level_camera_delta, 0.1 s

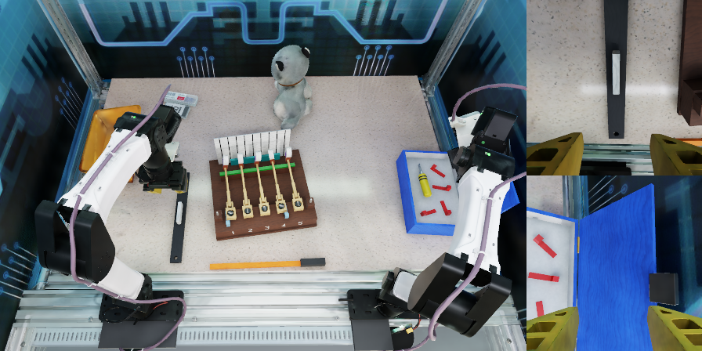R 500 711 459, 54 69 48, 80 -60 -4, 43. L -234 800 422, -1 100 -1, 100 1 1, 41. Camera 956, 0 87 50, 100 0 0

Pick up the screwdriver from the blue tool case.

R479511499500513525499 L500500500500500500501
